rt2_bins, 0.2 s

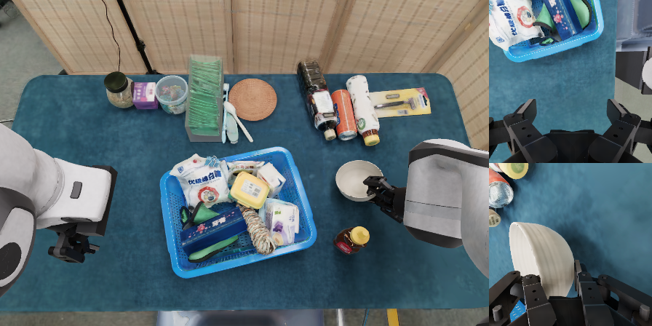R 468 -334 56, 37 35 -86, -64 -57 -51, 8. L 325 250 300, -1 -1 -100, -100 0 1, 85. Camera 226 -16 842, 38 2 -93, 5 -100 0

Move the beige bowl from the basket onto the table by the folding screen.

0 128 128 125 128 128 128 254 128 128 128 128 128 128 0
